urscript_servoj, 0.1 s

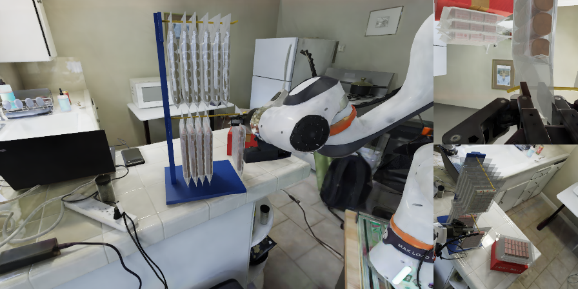R joints -2 -21 28 -143 -82 118 121, 524 37 255, 68 -70 -22, 72 70 -1, 16. Camera 264 652 466, 46 -78 -42, -86 -51 0
servoj([-0.0435, -0.3661, 0.4944, -2.5028, -1.4363, 2.0682, 2.1122])
rq_move(210)

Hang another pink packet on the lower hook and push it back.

servoj([-0.0744, -0.3120, 0.5901, -2.5546, -1.6175, 1.9077, 2.3100])
rq_move(207)
